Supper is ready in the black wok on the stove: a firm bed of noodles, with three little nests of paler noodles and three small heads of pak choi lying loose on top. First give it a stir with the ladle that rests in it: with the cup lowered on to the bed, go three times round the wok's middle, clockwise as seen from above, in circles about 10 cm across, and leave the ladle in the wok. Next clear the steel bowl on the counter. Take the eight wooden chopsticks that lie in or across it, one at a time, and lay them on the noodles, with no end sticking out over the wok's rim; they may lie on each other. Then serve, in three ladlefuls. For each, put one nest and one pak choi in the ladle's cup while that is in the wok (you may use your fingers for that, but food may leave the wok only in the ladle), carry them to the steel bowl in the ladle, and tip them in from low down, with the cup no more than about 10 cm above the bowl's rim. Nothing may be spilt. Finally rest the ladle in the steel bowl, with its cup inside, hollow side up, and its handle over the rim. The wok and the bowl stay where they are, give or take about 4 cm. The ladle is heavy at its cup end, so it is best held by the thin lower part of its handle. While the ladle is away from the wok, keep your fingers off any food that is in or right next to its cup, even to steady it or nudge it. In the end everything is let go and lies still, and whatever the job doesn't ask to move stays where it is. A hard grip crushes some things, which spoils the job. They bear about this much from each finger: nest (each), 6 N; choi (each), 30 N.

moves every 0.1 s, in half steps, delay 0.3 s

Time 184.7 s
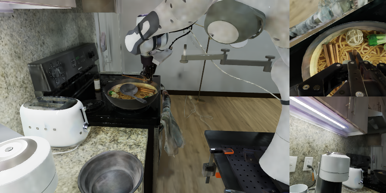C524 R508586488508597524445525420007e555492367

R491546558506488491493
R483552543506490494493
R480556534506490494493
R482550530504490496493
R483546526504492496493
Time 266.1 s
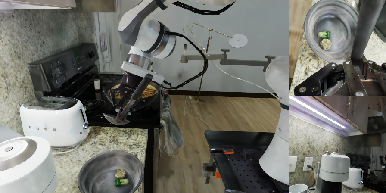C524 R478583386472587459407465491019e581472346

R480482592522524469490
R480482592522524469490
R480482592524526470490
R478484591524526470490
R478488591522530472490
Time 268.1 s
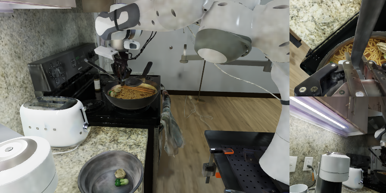C524 R470579462496600505435493576019e548503365

R472558551526546511490
R475558548530544515490
R482556536537534517490
R487550521543528519490
R489540500548518519490
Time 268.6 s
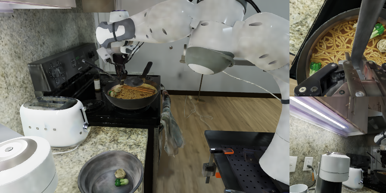C524 R468584476494598517460482590019e545511370

R490532485551510519490
R494520477543506514490
R498512479533504510490e498562411
R498506482523504505490e500550438
R497502486516502504490
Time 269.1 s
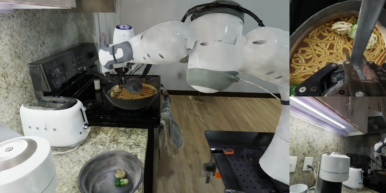C524 R466592483485589542476455586019e543519360

R496506482511500503490
R494512475510500504490
R493518468510500504490
R494524460511498503490
R494522455510498504490
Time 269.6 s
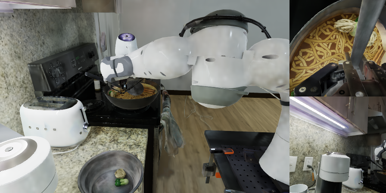C524 R468594482483584552479445581019e543525351

R497518452509498503490
R498510451507498501490
R501504450
R501500448
R502498449
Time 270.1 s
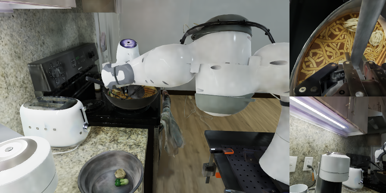C524 R469598478482582555480442579019e543527346

R501496448
R502496446
R502494446
R504494445
R504494445
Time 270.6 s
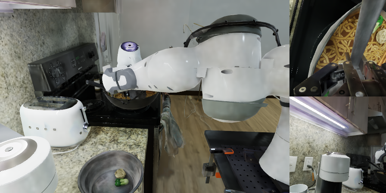C524 R471599472483581556478441578019e545527339

R502494446
R500494452500500506490
R497492458499500507490
R494496466490502504490
R491502469482502499490
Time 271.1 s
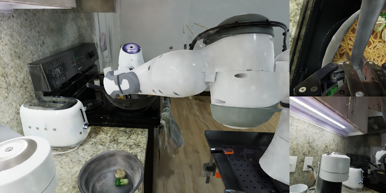C524 R474599467483580557478440577019e547527334

R490508473466502495490
R486514475453500488490
R483518475442500485490
R480518475438500484490
R479512470436496482490
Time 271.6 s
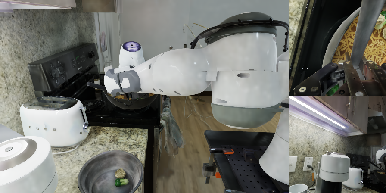C524 R475599467486584552477446581019e547525337

R476508468438494481490
R471496463442484482490
R471484461446478481490
R473474462448472482490
R473466465450468482490
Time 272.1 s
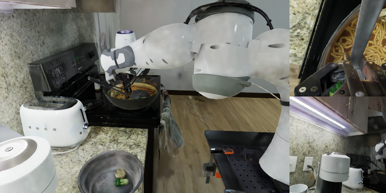C524 R476601468497598521473479594019e544518356

R474464469450466485490
R477466472450466485490
R481474473457470486490
R486480475466476486490
R487494473477482489490
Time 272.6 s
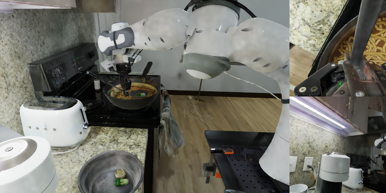C524 R475595466505599491457510590019e545515378

R487506468486486489490
R488518463493490487490
R491524460496492487490
R494528463496494487490
R497530466496496487490
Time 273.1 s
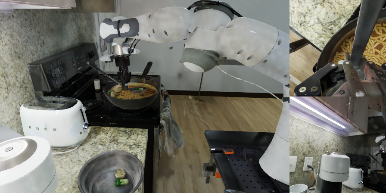C524 R474589468506597478450522583019e548517394

R498526473499498490490
R498518484500500492490
R500506494
hold
R500492503
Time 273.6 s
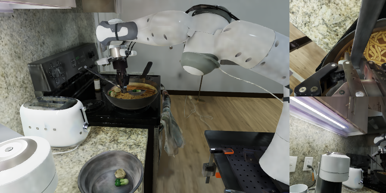C524 R473593463512597477448526581019e548519395

R501492504
R501494501
R501496499
R500496497
R499496496
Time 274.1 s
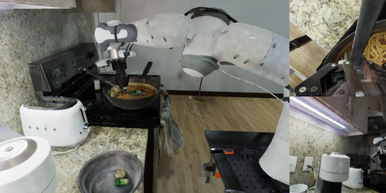C524 R473593464513596477449526582019e548520396

R499496496
R499498496
R500498497
R500498497
R500498497
R500498497
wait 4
R513500498501484507490
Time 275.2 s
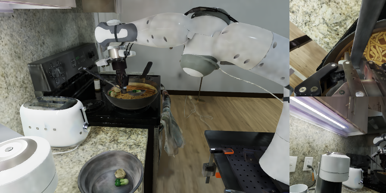C524 R473593464513596477449526582019e548520395

R523498500502468513490
R530496501504454516490
R534496500504448518490
R538496501506446517490
R541496504507444518490
R542496505509442517490
R542496505509442517490
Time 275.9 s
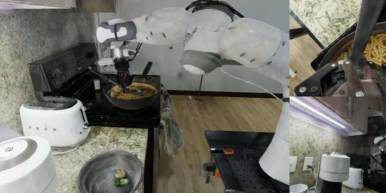C524 R477592463511598481429521567019e547515386

R542494505510442515490
R541492507510442515490
R541490507511440514490
R540488508511440514490
R538488510513440513490
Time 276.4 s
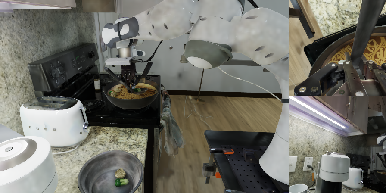C524 R483592463508599487411513543019e547508376

R538486510513440513490
R537486511513440510490
R535484512513440510490
R534486520511440508490
R533490527511438508490
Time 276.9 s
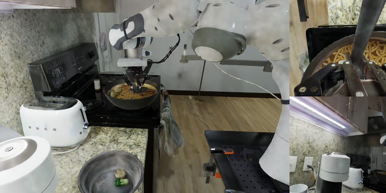C524 R491592463504600494400505506019e550501368

R533494538509438508490
R533498544507438507490
R530500546506438506490
R526502551506438506490
R520512551510442510490
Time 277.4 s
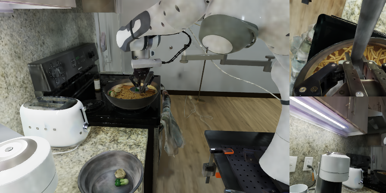C524 R499593465503600497404502471019e552496365

R513518549516448513490
R507518541516460513490e510486507
R496518530517472514490
R487514524517482517490
R485512521517488517490
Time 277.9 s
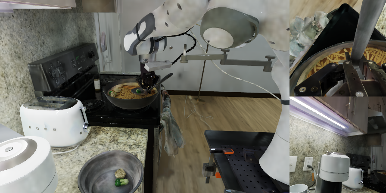C524 R506598471502600501418502443019e553494367

R485508519516492515490
R486506517516492515490
R487510518514494514490
R489512517516494513490
R489512517514494511490
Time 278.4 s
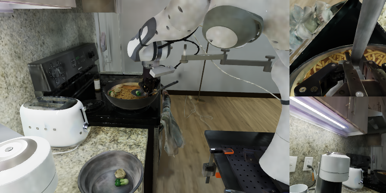C524 R506602472495600507421501438019e554494365

R490508516511494508490
R490504516509494506490
R493504513506494506490
R494504514506494506490
R494504514506494506490
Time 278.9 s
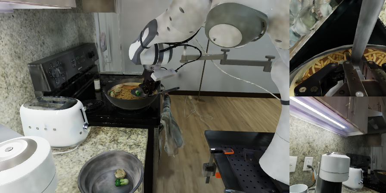C524 R505604472491599512422500438019e554493364

R494504514506496503490
R496502513504496504490
R497502509
R499502510
R499502507
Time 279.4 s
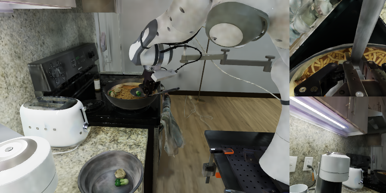C524 R504604473490599513423501437019e554493364

R500500506
R501500504
hold
hold
hold
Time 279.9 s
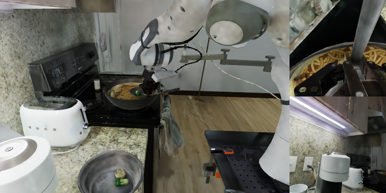C524 R504604474488598513423500436019e555493365

R500500503501502499517
R500500503501502499517
R500500503501502499517
R499498504501500499509
R496496504
R496496504
